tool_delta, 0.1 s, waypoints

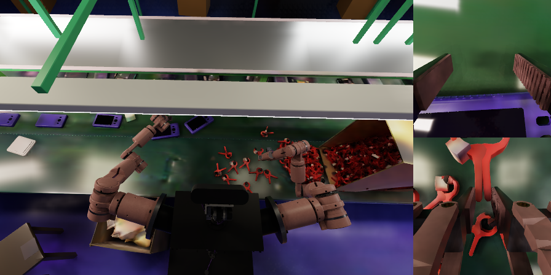R 349 1173 486, -14 95 27, 99 14 2, 18. L -310 1220 815, -5 86 51, 99 -1 11, 67. Camera 1253, 0 88 48, 100 0 0

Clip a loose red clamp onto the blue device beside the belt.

R506489495503500503482 L490501495500495501505
